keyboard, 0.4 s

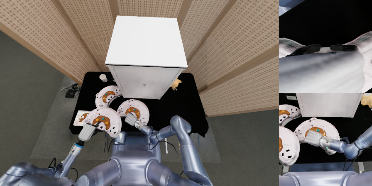R -69 847 61, 1 100 2, -90 0 44, 21, tips 6 101 107, -7 123 137, -14 88 86, -30 82 72, -47 87 66. L -325 748 -3, 33 91 25, 24 -34 91, 67, tips -14 97 127, -8 151 141, 8 84 88, 24 83 75, 41 91 65. Camera 901, 2 93 37, 100 -2 0

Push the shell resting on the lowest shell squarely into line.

R> d3 r4 w7 x2 L> x44
